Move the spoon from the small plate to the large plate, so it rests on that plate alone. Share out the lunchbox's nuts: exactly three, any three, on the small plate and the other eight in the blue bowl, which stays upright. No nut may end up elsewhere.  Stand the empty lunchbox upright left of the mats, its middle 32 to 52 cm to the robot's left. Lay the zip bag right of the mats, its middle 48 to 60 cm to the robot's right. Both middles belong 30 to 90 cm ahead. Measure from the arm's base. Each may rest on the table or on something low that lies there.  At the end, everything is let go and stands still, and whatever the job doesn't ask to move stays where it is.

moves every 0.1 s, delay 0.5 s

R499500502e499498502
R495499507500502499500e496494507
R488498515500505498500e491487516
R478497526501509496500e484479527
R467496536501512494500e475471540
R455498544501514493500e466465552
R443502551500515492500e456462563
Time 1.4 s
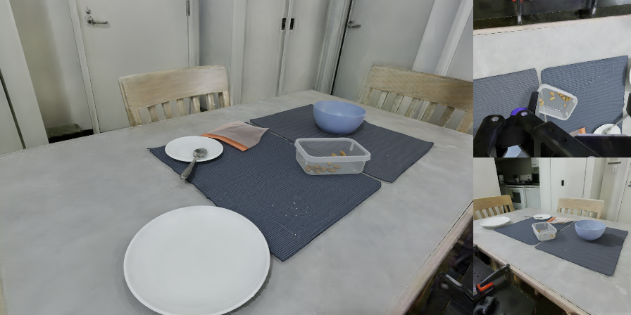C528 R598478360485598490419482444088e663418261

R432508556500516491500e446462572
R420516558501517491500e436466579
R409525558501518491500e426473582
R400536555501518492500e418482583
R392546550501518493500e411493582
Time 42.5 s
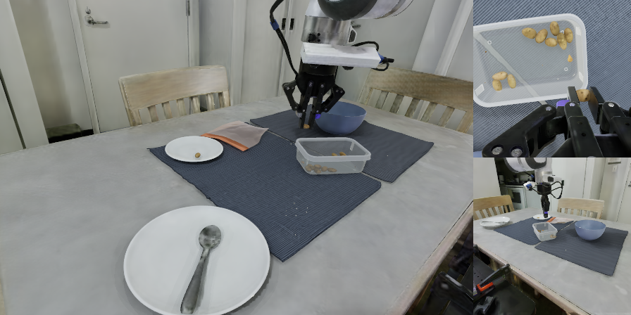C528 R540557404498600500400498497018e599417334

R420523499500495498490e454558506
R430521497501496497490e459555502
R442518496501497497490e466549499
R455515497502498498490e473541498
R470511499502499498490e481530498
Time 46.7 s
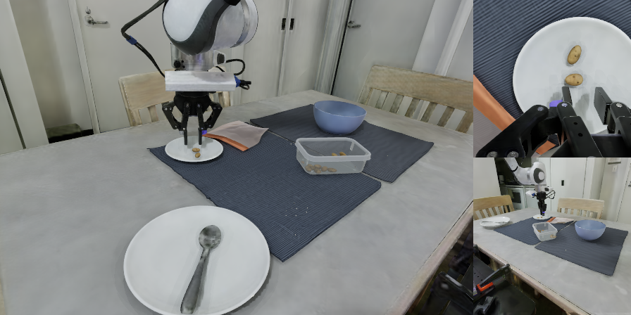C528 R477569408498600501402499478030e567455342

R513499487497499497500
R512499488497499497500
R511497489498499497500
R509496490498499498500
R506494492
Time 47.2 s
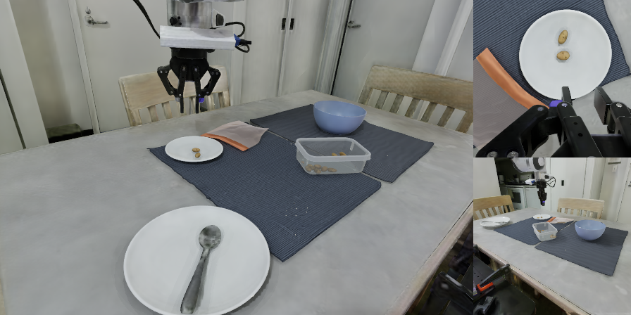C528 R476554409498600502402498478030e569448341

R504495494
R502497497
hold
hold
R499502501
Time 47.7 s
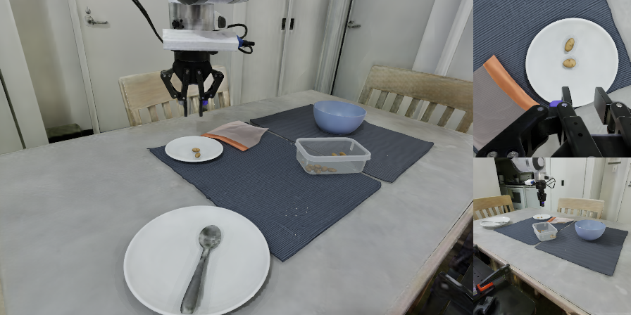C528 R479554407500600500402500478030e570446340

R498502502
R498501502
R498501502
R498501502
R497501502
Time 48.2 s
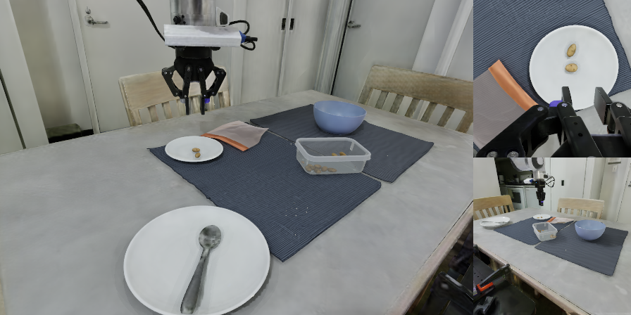C528 R480553406501600500402501478030e571444340

R497501502
R497501501
R500501503e500501501
R509500506500502500500e505495502
R524499511500504500500e512487503
R542498515500506500500e520476503
R560497516500507501500e530464501
R576494512501509501500e539453497
R589492506501510501500e546446492
R599491496501510501500e551442485
R605491487501510501500e554441479
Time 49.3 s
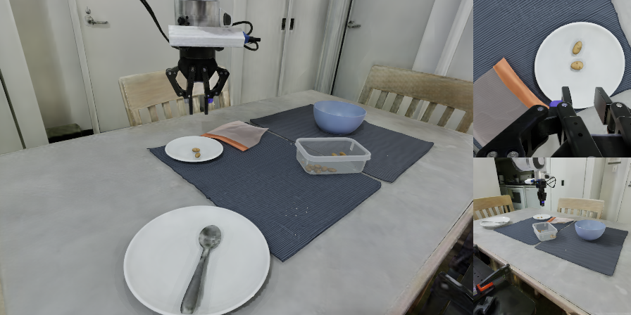C528 R483554408501600499402501479030e572443341

R607492477501511501500e555443474
R605492470501511501500e554447469
R599493464501510501500e551452466
R589494462501509501500e547458465
R576494463502508501500e540465466
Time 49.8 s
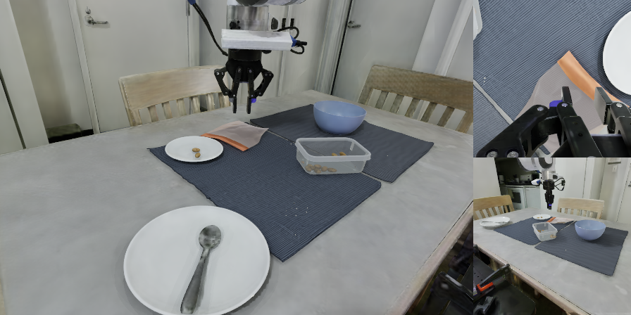C528 R510554416501600499400501491030e584432342

R559494467502507501500e533472470
R540493475502505501500e524480475
R523492485502503501500e516486482
R510492492503502502500
R504493498503501502500
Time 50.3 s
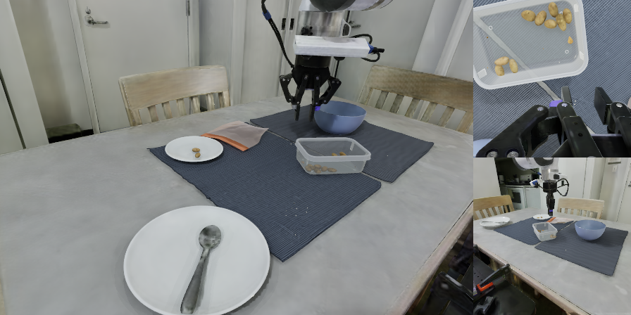C528 R546555409501600498400501504030e600417336

R502494500
R503495501
R503495501
R503496501
R502496500
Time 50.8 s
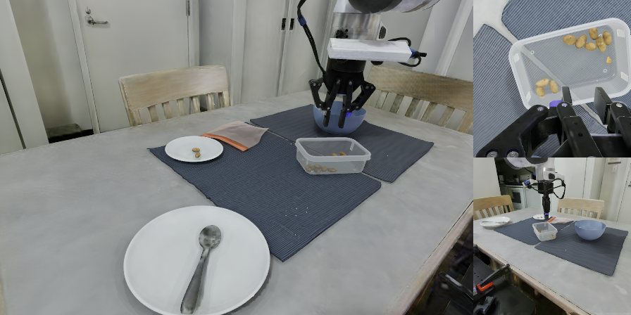C528 R558555402501600498400501508030e607412330

R501498500
hold
hold
hold
hold
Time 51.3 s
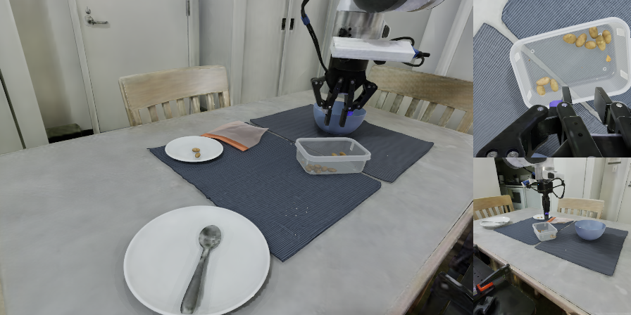C528 R559554402500600500400500509030e608411329

R501507498500497499500
R503514495500493499500
R506525490500487500500
R509534487499483500500
R509538489499483500500
R508538492499484499500
R505536496500489500500
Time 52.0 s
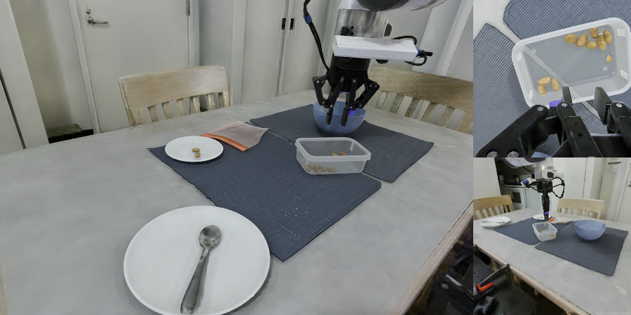C528 R559554401500600500400500508030e608411328

R502534499500493500500
R500526501500496500500
R499523503
R499521504
R499517505
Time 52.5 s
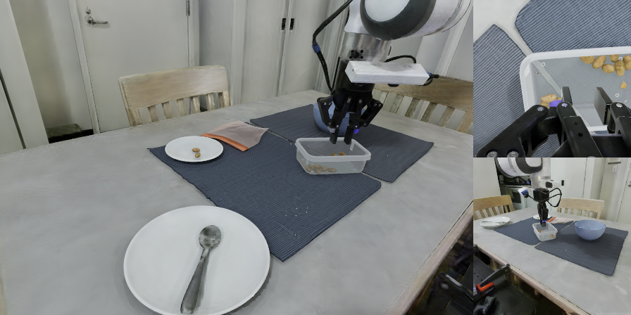C528 R563564396500600500400500491030e607413332

R499516505
R499515506
R499513506
R499513507
R499514507
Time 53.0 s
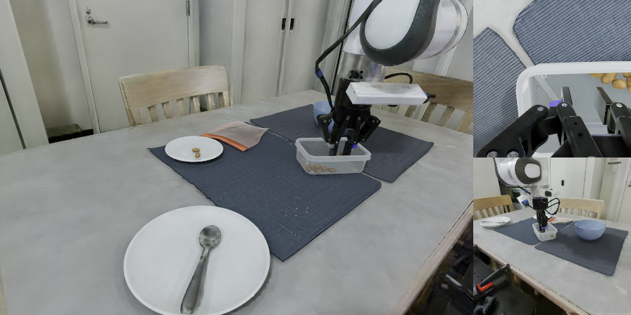C528 R563571395500600500401500488030e604416336

R499512507
R500508507
R500504506
R500502507
R500502507
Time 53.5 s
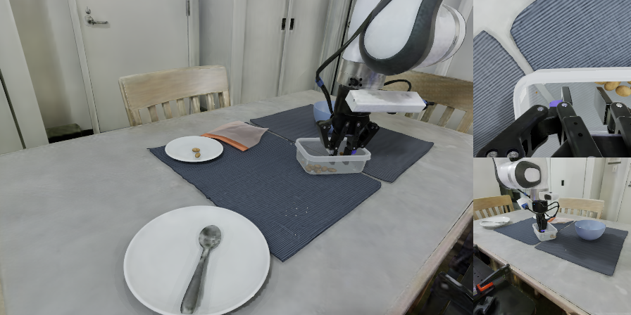C528 R563574394499600500401499487030e603418338

R500502507
R500502507
R500503507
R501503506
R502504504
R502504502
R501503501
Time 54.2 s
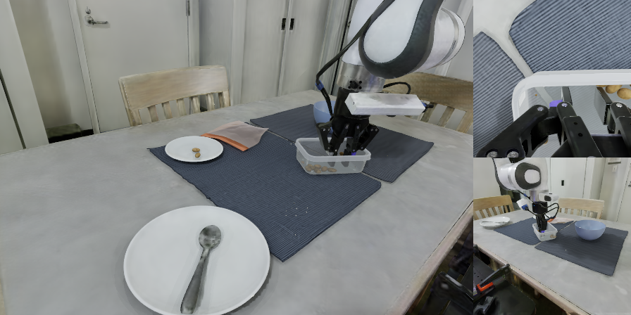C528 R563575394499600500401499487030e602418339

hold
hold
hold
R501499498
R500499498
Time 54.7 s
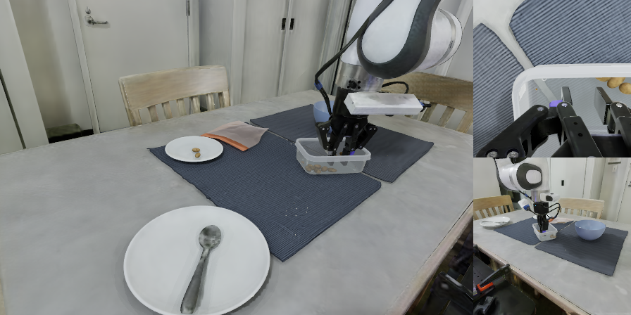C528 R563576396499600501401500486030e602419340

R500499498
hold
hold
hold
hold
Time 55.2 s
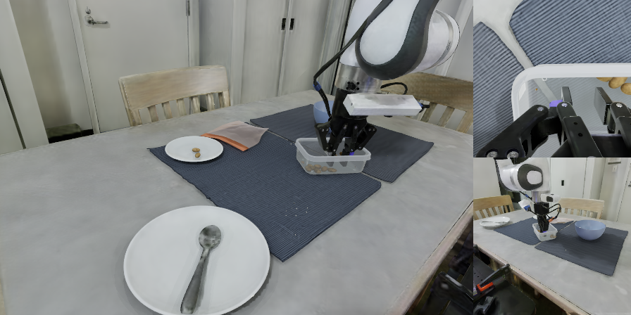C528 R563576396500600500401500486030e602419340

R498498497
R495497495
R493497493
R491497493
R490497493
R490497493
R491497494
R492497495
R495497496
R497497497
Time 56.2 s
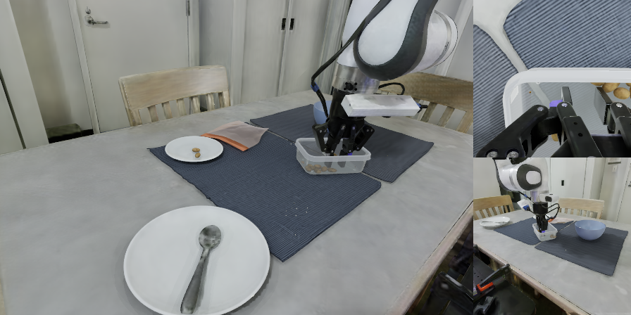C528 R561576394500600500401500484030e601419340

R499497495497503499500
R500497493494503499500
R500497492492503499500
R498496491491503500500
R497498494493502501500
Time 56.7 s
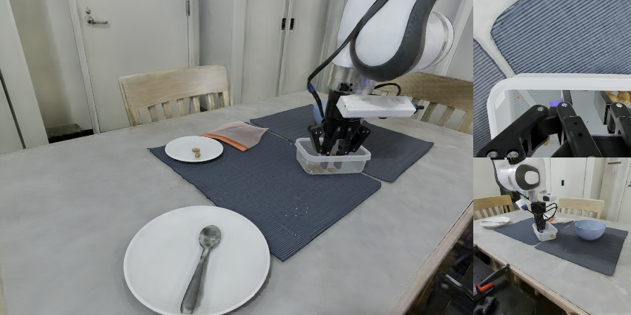C528 R559576393500600500401500484030e600419339

R496499496496502502500
R496501497498502502500
R496503497498502503500
R496504497498502503500
R496505497498501502500
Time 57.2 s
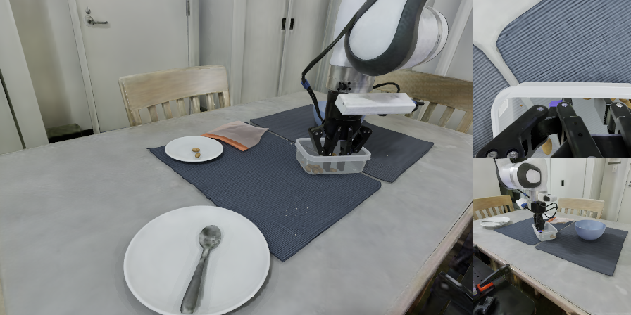C528 R560576390504600493401502485030e600419339

R496505498498501502500
R496505498498501502500
R496504498498502502500
R496503498499502502500
R496503499499502502500
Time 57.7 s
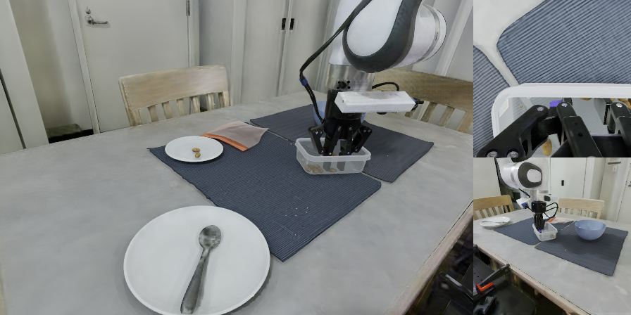C528 R560576390504600492401502485030e601419340

R496503499
R497503500
R498502501
R498501501
hold
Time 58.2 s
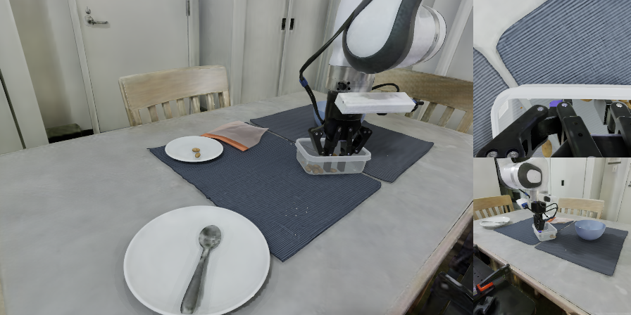C528 R560577389503600491401502485030e601420340

hold
hold
hold
hold
hold
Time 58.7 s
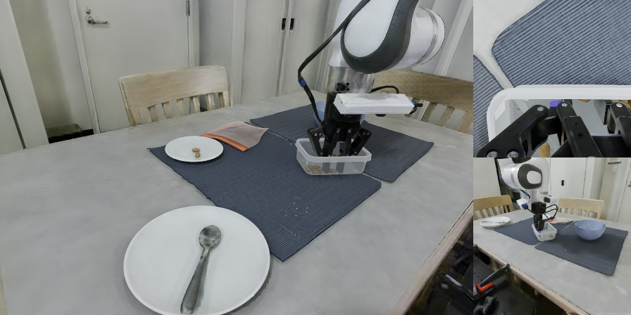C528 R559577389502599490401501486030e601420341

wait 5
R501500500500500500470
R501500500500500500470
R501500499500500500473
R503500499499500500482
R503500499499500500483
R503500499499500500483
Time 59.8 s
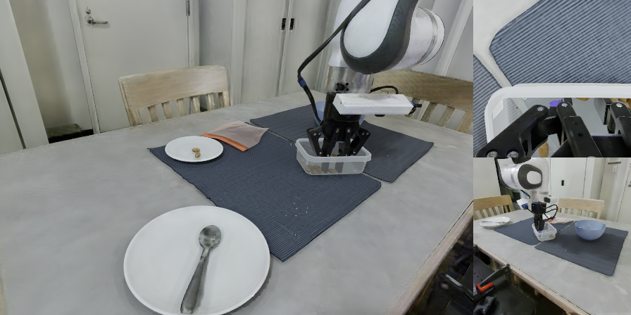C528 R559577390502600490401500486029e601420341

R502490500
R502480501
R502462502503500500490
R501445503506500500490
R501439501507499500490
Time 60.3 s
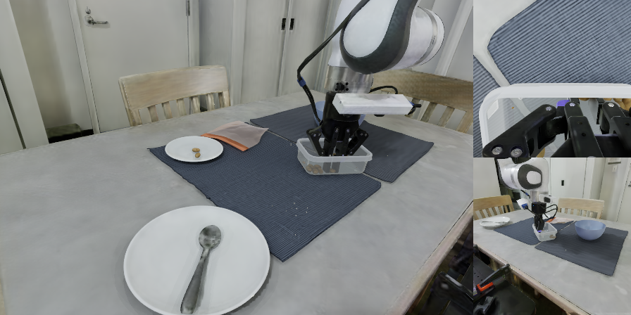C528 R558577390501600491401500486018e601420340

R503441497508500500490
R505457493506500499490
R506473491504500498490
R507485492502500497490
R506491494501501497490
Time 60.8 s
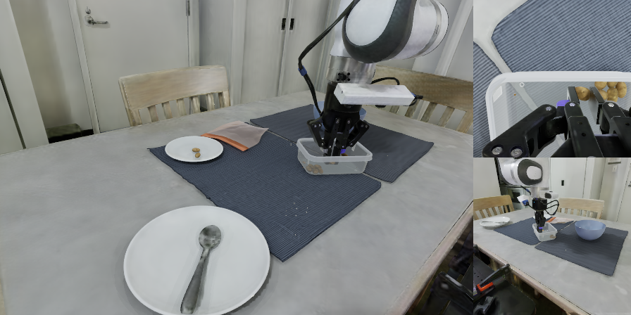C528 R558571392499600494401499486018e603417337

R504493497501501497490
R503492498
R503492498
R502493498
R502495499
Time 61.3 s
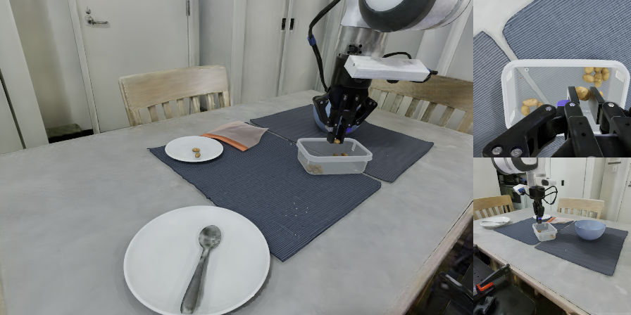C528 R558560392498600499401498485018e608411328

R501498499
hold
hold
hold
R499501501
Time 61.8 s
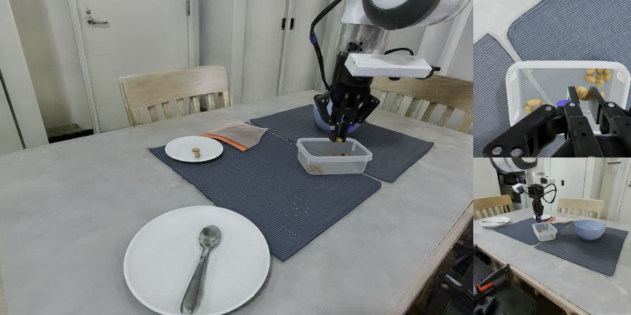C528 R558558391500600500401500486018e608410327

R499501501
R499501501
R499501501
R499501501
R499501501
R497501503e498502503
R490501507e495504507
R480501514e490508512
R467502522499499500490e483513518
R455504529e476519525
R444507535e469526530
R435510539498499500490e463532534
R428514541e459538536
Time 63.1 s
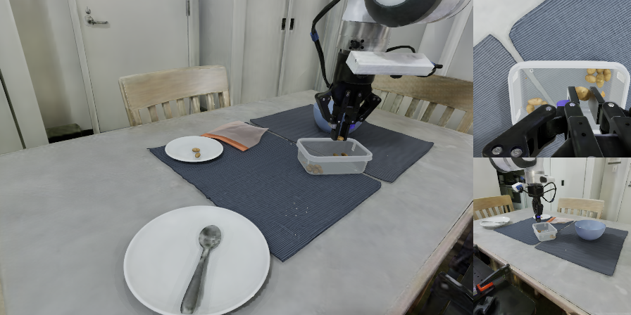C528 R558557391500600500401500486018e608410327

R422517540498499500490e455544536
R418520538e452550534
R416522534498499500490e451554531
R416524529e450558527
R417525524498499501490e451561523
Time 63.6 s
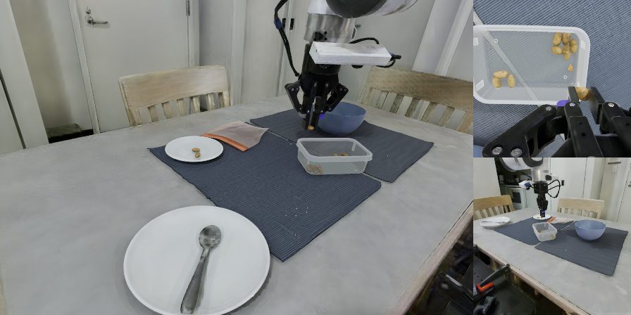C528 R542556400500600501401500484018e601415332

R420526519e454563519
R424526513498499501490e457564515
R430525508e460563511
R437524504498499501490e465560508
R445523501e469556505
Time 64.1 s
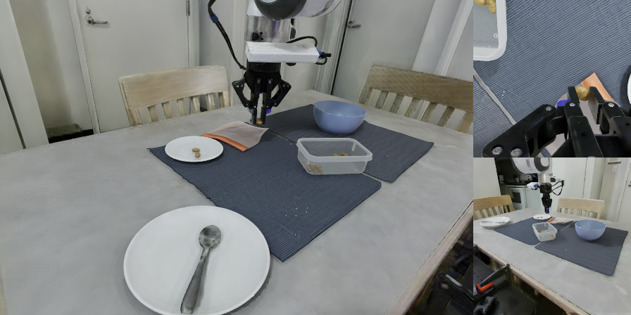C528 R514559411500600501402501481018e586429341

R453521500e475551504
R463518500498500501490e480544503
R474515501e486535503
R484512502e491525504
R491510502497501501490
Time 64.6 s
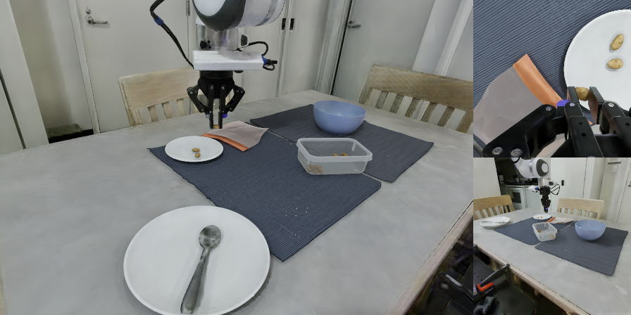C528 R490564413501600501402501478018e573446344

R495509502497502501490
R496509501497502501490
R497509500497502501490
R497509499497501501490
R497508500
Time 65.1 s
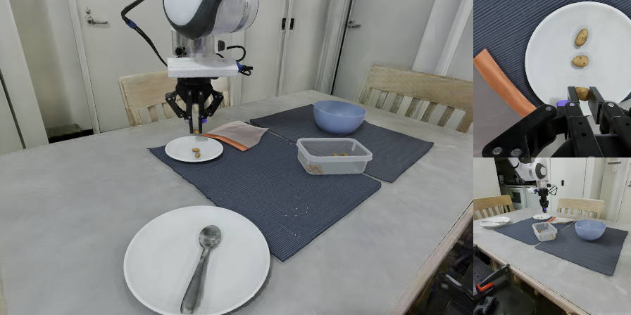C528 R479567412501600502403502476018e567456344

R498506500
R499503500
hold
R501498500
R501498500
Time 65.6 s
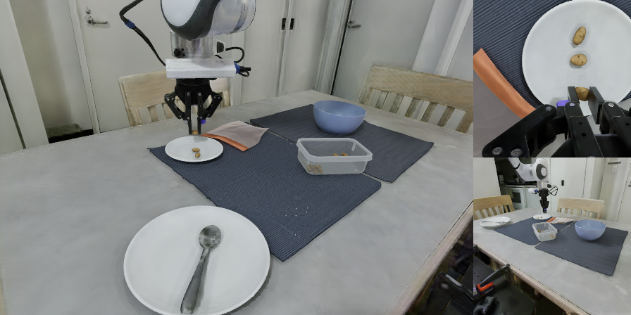C528 R479568412501600501403501478018e567458344

R501498500
R502499500
hold
hold
hold
